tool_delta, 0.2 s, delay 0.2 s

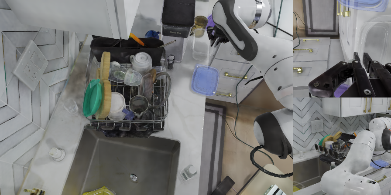R 322 745 658, -10 99 4, -97 -11 20, 14. Camera 814, 0 89 45, 100 -1 0

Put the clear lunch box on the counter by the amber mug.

R503506507495503499486
